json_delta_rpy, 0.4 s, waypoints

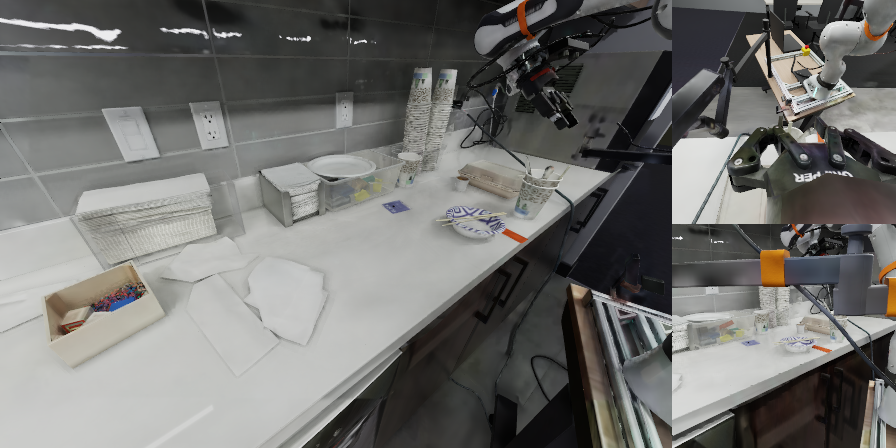R 259 -399 272, -70 34 -63, 41 91 4, 60. Camera 388 502 402, 46 -71 -54, -84 -55 1

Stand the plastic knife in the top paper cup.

{"arm": {"position": {"x": -1.7, "y": 0.8, "z": -0.5}, "rotation": {"roll": 0.0, "pitch": -0.3, "yaw": -0.2}}}
